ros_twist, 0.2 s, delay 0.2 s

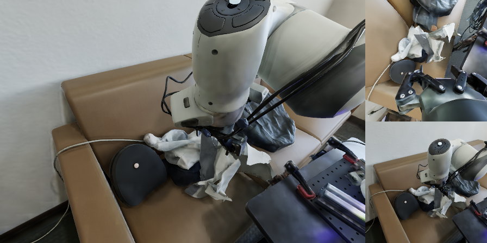R 325 335 405, 21 -28 -94, -91 -40 -8, 88. Camera 99 570 754, 64 -38 -66, -47 -88 5

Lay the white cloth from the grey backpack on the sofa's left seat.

finished: true
